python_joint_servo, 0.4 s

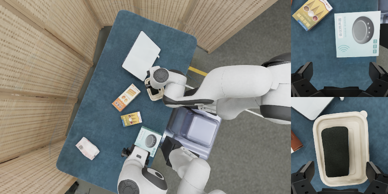R joints 11 -10 1 -156 1 146 17, 390 -167 150, 0 0 -100, -78 -63 -1, 77. L joints -1 -40 1 -152 0 112 46, 335 247 322, 0 -2 -100, -100 2 0, 85. Camera 401 -17 1098, 2 -5 -100, -91 -41 0
right.servo_j([0.193, -0.173, 0.014, -2.722, 0.015, 2.556, 0.302])
right.gripper.move(0.077)
left.servo_j([-0.019, -0.698, 0.016, -2.659, -0.005, 1.963, 0.801])
left.gripper.move(0.085)

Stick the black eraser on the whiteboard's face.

right.servo_j([0.198, -0.076, 0.015, -2.700, 0.010, 2.619, 0.261])
